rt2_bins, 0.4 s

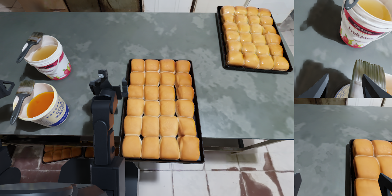R 442 -225 203, 93 1 -36, 2 -100 2, 99. L 401 215 209, 77 3 -64, 24 -94 24, 42. Camera 78 -391 754, 45 2 -89, 3 -100 -1

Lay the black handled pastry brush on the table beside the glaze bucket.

0 128 128 128 128 128 128 3 99 108 129 151 132 111 155
